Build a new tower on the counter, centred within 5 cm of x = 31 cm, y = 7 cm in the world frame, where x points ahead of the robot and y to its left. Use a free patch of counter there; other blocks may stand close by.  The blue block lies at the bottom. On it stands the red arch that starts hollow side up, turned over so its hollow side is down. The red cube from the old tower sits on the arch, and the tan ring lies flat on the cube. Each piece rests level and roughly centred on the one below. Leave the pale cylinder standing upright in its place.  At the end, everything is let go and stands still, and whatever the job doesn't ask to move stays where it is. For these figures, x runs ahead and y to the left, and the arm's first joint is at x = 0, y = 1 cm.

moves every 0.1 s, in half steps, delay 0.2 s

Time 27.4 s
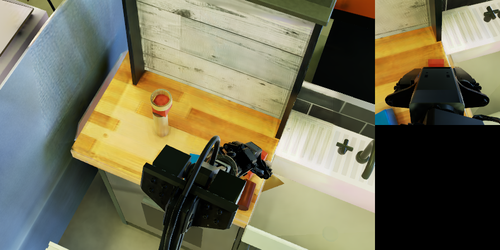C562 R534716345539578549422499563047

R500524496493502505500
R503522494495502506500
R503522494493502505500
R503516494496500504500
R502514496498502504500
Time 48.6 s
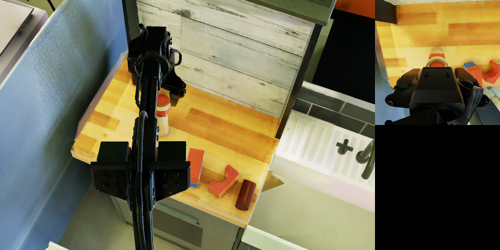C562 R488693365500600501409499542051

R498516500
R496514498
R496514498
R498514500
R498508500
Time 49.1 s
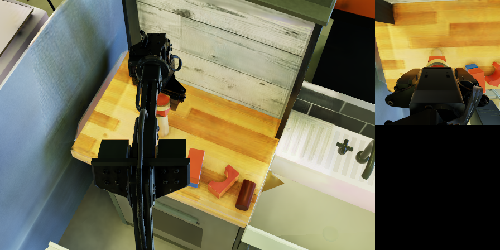C562 R488697365500600500409500542051

hold
hold
hold
R498500500500500502460
R500500500500500502460
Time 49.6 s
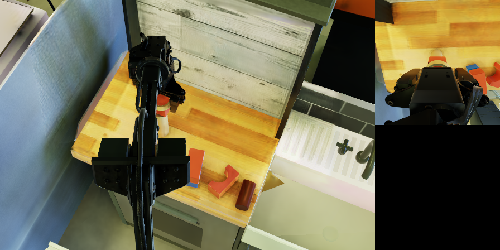C562 R488698365500600500409500542051

R498500500500500502460
R500500500500500502460
R500500500500500500460
R502474502
R504446502502498498490
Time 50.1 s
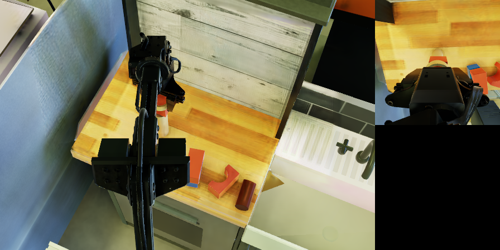C562 R488698365499600500409499543041

R534460500
R562478500506500499490
R565494497
R577512496502508500490
R579526496500506500490
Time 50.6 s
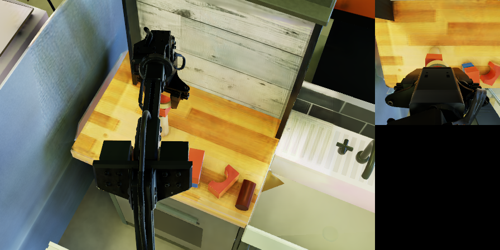C562 R490694364499600499408499539041

R579534492
R557526492
R549536491
R551548493
R551556491
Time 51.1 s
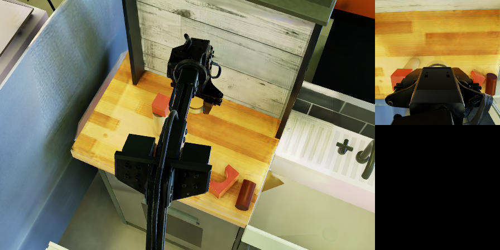C562 R505699364499600501409499541041

R541566490498506502490
R527570493
R515546493
R509540493
R506540497
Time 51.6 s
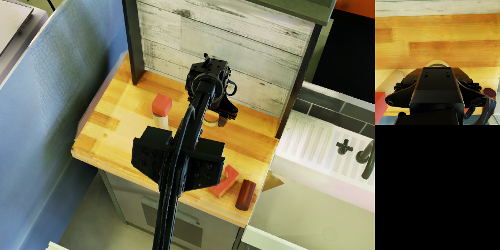C562 R513712364499600501409499542041

R506534497
R507532495
R506526499
R506524499
R506516501
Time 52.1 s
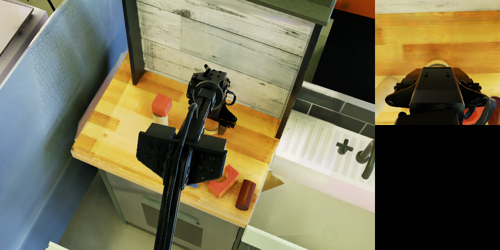C562 R513720364499600501409499542041

R506512503
R508510505
R510512505
R508512505504502498490
R507512507
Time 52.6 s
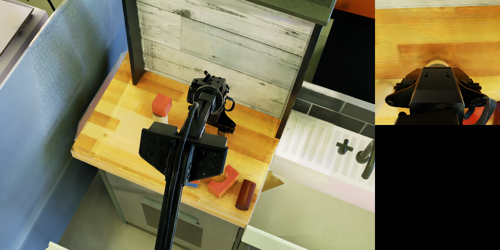C562 R513725363499600499409499542041

R508504505
R508500503
R508498503
R508498503
R508498503
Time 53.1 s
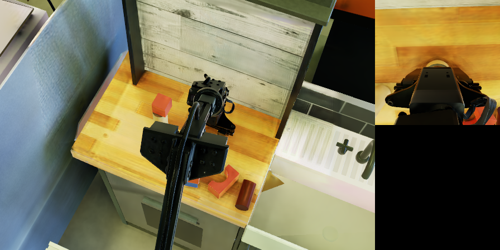C562 R513727363499600500409499542041

R508498503
R506498503
R504498502
R504498502
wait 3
R498500500500498500514
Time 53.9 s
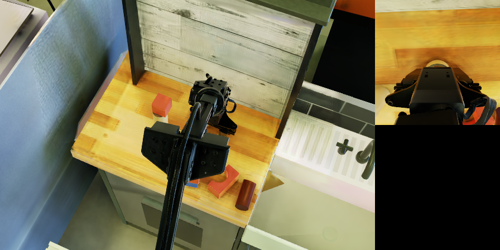C562 R514727364499600501409499542041

R498500500500498500512
R500500500500500500511
hold
hold
hold
hold
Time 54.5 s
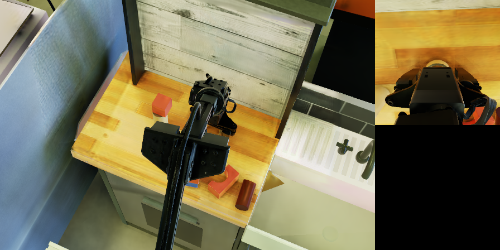C562 R514727364499600501409499542052

R500482496
R499462494
R500434498
R502408500
R502394502500500498500
R502384502
R487386505
R471390505
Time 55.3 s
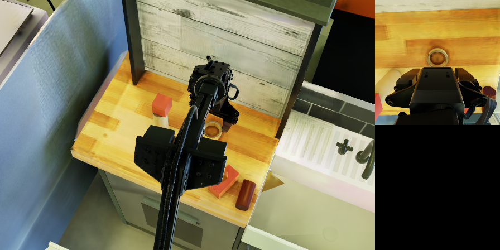C562 R513710363498600498409499542052

R447434505
R427472508502496498500
R415494505498492498500
R419504504496492498500
R434508501496492500500
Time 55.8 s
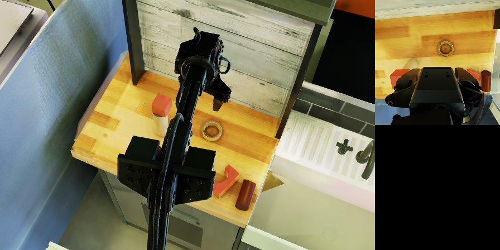C562 R506693364499600502411498546052

R446510500498494500500
R456510499
R464508498
R474506497
R478506500
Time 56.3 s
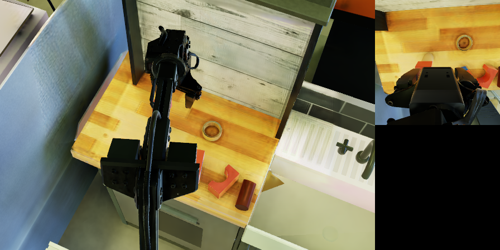C562 R495694366499600501410498544052

R478504502
R478506502
R476504502
R476504502
R480502502
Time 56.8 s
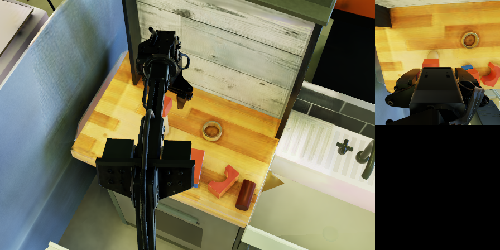C562 R491695366499600500410499544052

R486502501
R490502499
R492500499
R492500499
R496500498
